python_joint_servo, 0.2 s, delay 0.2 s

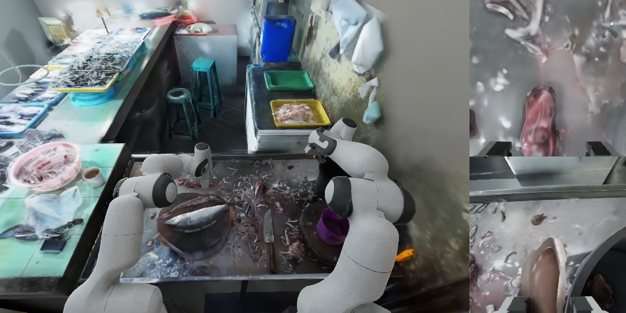R joints -13 35 1 -88 12 131 21, 722 -450 283, 18 13 -97, 9 -99 -12, 29. L joints 1 58 -16 -81 20 136 108, 700 186 68, -1 1 -100, -99 -11 0, 53. Camera -86 -12 1129, 68 2 -73, 4 -100 1
right.servo_j([-0.224, 0.613, 0.018, -1.539, 0.210, 2.289, 0.372])
right.gripper.move(0.029)
left.servo_j([0.025, 1.016, -0.274, -1.416, 0.343, 2.380, 1.878])
left.gripper.move(0.053)

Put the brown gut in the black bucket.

right.servo_j([-0.356, 0.673, 0.082, -1.404, 0.245, 2.078, 0.057])
right.gripper.move(0.031)
left.gripper.move(0.055)
